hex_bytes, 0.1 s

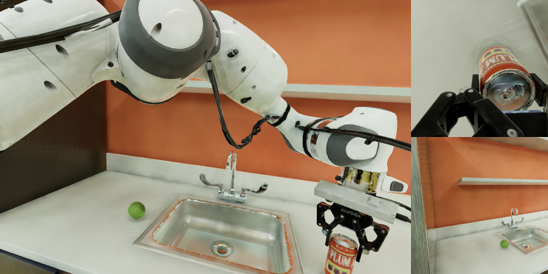R 359 338 443, -3 100 0, -68 -2 73, 58. Camera 427, 1 17 99, 100 -6 0

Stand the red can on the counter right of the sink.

8007FC81680A7FB801C83
